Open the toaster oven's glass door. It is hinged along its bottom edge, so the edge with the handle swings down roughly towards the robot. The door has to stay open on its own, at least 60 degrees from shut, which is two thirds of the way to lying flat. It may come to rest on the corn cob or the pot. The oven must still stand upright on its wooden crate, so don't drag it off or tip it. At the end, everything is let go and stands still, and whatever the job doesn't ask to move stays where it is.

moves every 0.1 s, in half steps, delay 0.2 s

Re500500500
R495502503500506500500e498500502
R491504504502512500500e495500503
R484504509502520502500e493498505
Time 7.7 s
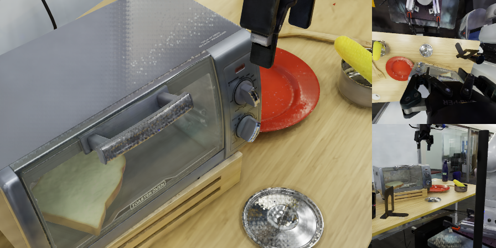C544 R526581358496599490448490415088e637511311

R475506513504528503500e491498506
R466508518505536505500e488498510
R461512519505544505500e485498511
R457514520505550505500e483498513
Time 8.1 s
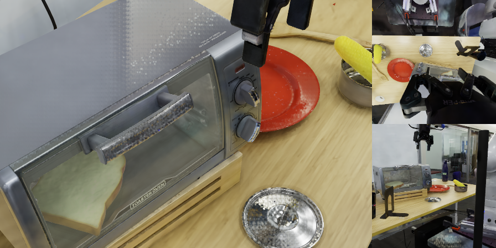C544 R525582359495599491440490420088e636511312

R454514523505554505500e481498514
R450514524507558507500e481498514
R448514526507562507500e480498516
R446514526504564509500e478498516
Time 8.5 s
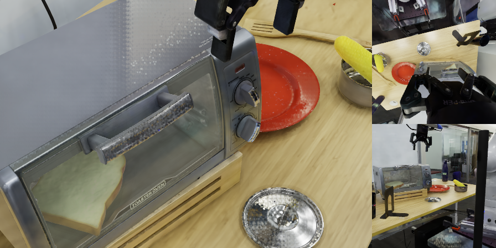C544 R519583361490599494423488437088e634511313

R446516526502566511500e478498516
R443516527502568513500e476498518
R443516527500570512500e476498518
R442514525499570514500e476500518
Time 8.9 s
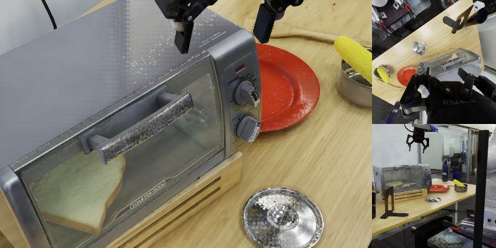C544 R511585364484599499408485465088e631510315

R442514523497570516500e476500516
R442512523496570518500e476500516
R445512521494568517500e476500516
R447510520494566517500e477500514
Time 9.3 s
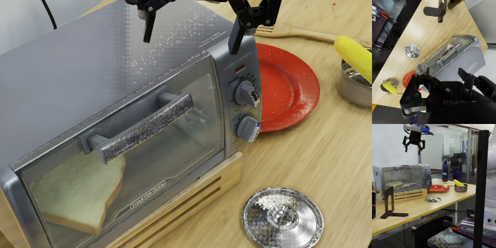C544 R502587367477597504403477499088e627510317

R450510516492562519500e477500514
R450508514492560519500e477502512
R454508513490556518500e479502512
R457508512491552516500e480502510
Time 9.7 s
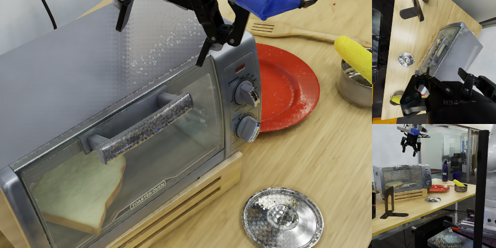C544 R495589370471595508410470531088e624510319

R461508510491548516500e482502511
R463506509493542515500e484502509
R468504508493536513500e486502507
R474502507494530511500e488502508
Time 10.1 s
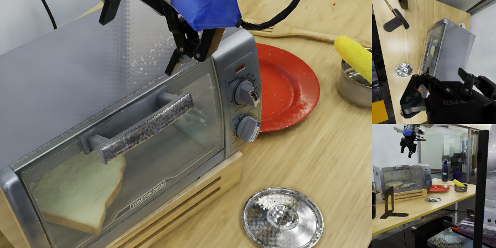C544 R489590371465593511424465554088e621510320

R480502506496524509500e491500506
R484500507498518508500e495500505
R489500506499512504500e497500504
R493500505502508502500
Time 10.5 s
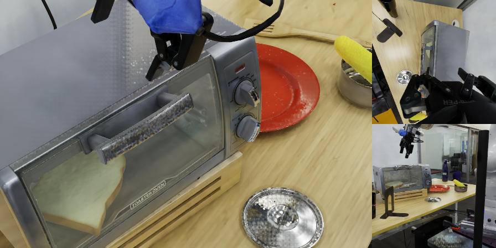C544 R485591371463592513434464566088e619511321

R495498505
R495498505
R495498503
R495498503
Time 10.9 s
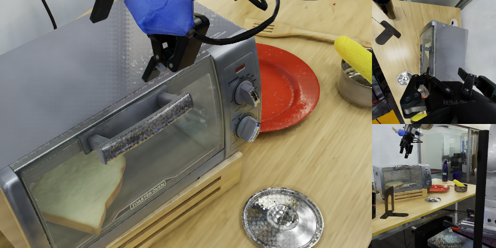C544 R485591371462592514436464568088e619511321

hold
hold
hold
hold
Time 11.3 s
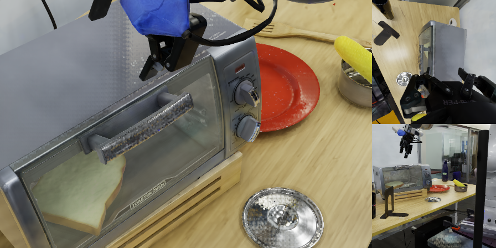C544 R484591371462591515437463568088e619511321

hold
R496518501500498500500
R490534500
R483554503
R478566506
R480562508
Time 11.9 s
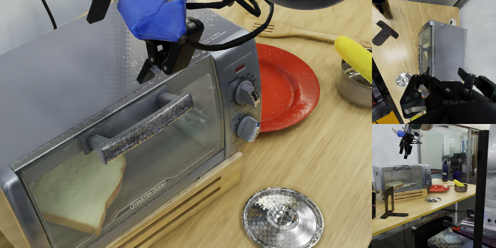C544 R483593372462591515437462568088e617511322

R482556509
R487540505
R493528503
R506516491500498502500
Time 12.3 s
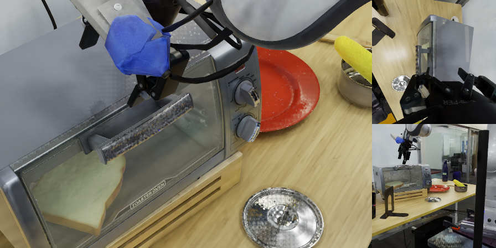C544 R480602373462591515437463568088e612512324

R516510481
R534512462499496504500
R550514447499496506500
R567518432500498508500
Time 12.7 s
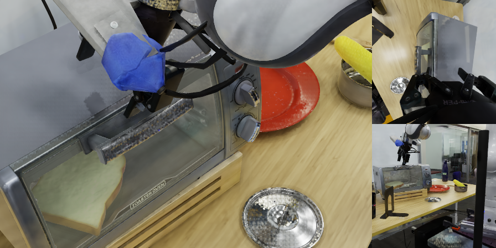C544 R479606372461591515437462568088e610512324

R581522423502498509500
R586526420504498509500
R587534422506500509500
R586540428508500510500
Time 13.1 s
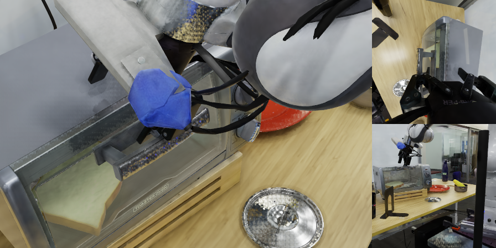C544 R484609364457589515437459566088e615511322

R585542434511500508500
R583548443511502508500
R579552451511502508500
R573550462511504508500
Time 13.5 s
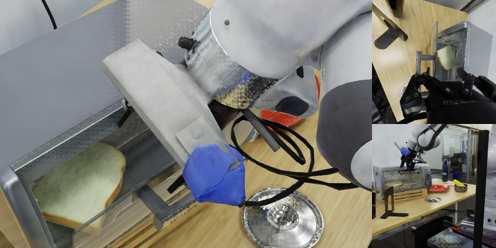C544 R492616352453587517438454564088e622510317

R557534479509504506500
R547526489509504506500
R540520496509504506500
R537518499509504506500
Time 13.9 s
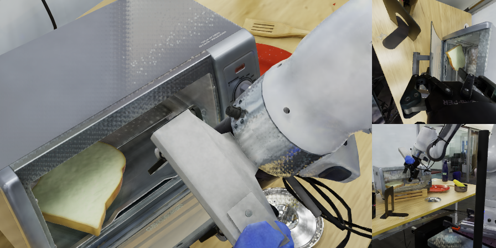C544 R500625344450585519440450562088e623510313

R532510504507504504500
R527506508507504504500
R524502511508504502500
R525506509508504502500
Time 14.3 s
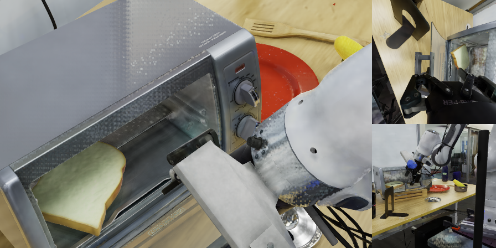C544 R503629341449583520441448562088e622511309

R525506509506504501500
R525506507506504501500
R527504508506502501500
R527504508506502501500
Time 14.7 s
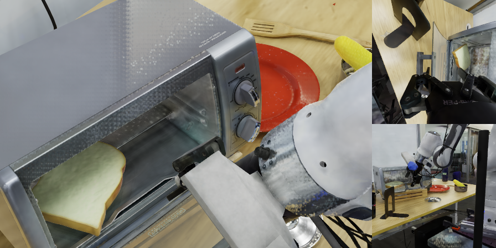C544 R505631340448583521441448562088e622511307

R524500511506502499500
R520498512506504499500
R518494514506504501500
R515494515506504501500
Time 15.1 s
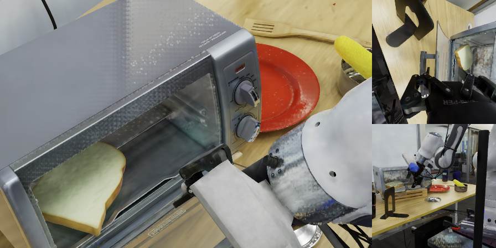C544 R506632339448583520441448562088e622511306

R515494515506504501500
R515494515506504499500
R512494513506502501500
R508494510
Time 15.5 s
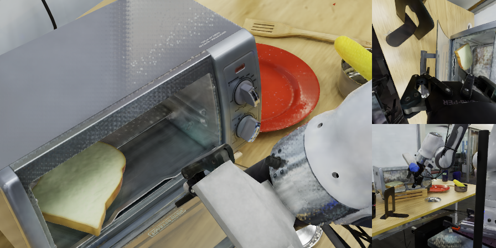C544 R507632339448583521442447562088e622511305

R505496505
hold
hold
hold
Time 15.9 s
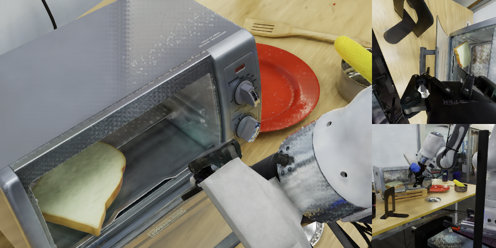C544 R508631341448582524442446561088e624512303

R496502499
R496502499
R498504500
R498504498
R498504498
R498504498
R498504498
R507482495
R518460491
R531430478
R544404466
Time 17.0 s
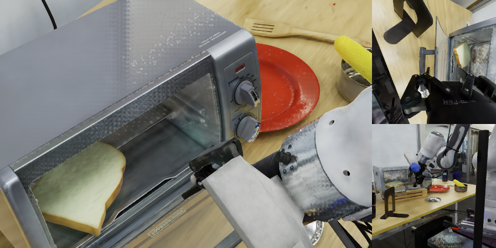C544 R508630341447582523443445562088e626512303

R548376463
R553358462
R546392473
R536432483
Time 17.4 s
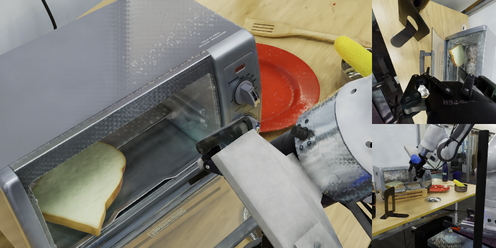C544 R511618337447582523443446562088e641513305

R528472491
R521500496497498493500
R517508495496496491500
R515506495496496491500
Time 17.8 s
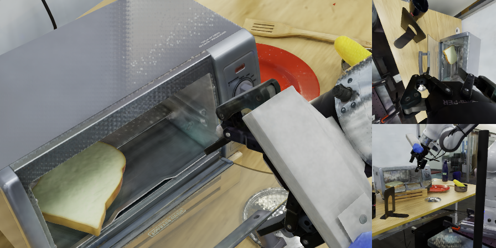C544 R514606335446580526445443561088e656517305

R511502494497496493500
R505498495
R503494496
R500494498
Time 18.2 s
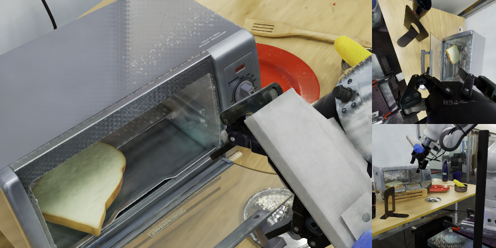C544 R516608335448582524443446562088e657517306

R500496500
hold
hold
hold
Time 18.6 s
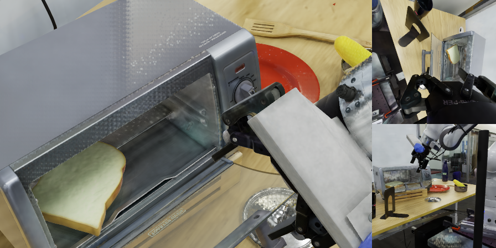C544 R516607334448582524442446561088e658517306

hold
hold
hold
hold
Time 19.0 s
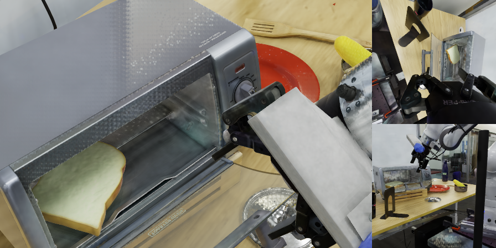C544 R516607334448582524442446561088e658517306

hold
hold
hold
hold
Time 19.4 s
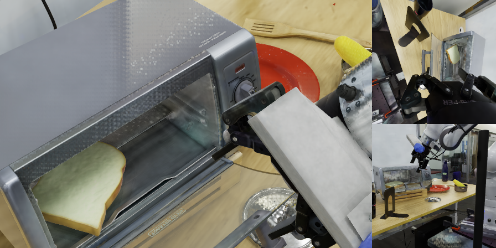C544 R516607334448582524442446561088e658517306

hold
hold
hold
hold
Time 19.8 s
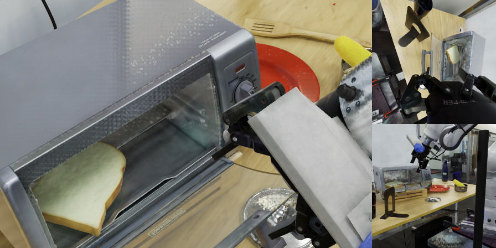C544 R516607334448582524442446561088e658517306

done
